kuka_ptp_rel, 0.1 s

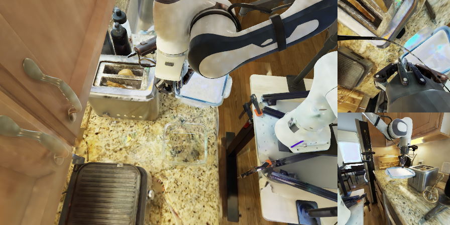R joints 11 -6 -11 -125 1 118 -128, 506 9 220, -4 4 -100, -79 -61 1, 16. Camera 494 400 828, 4 -46 -89, -100 -9 0

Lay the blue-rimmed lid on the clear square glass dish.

PTP_REL {A1 1.24, A2 0.50, A3 1.40, A4 -0.33, A5 0.21, A6 0.87, A7 0.99}
GRIP(0.0)
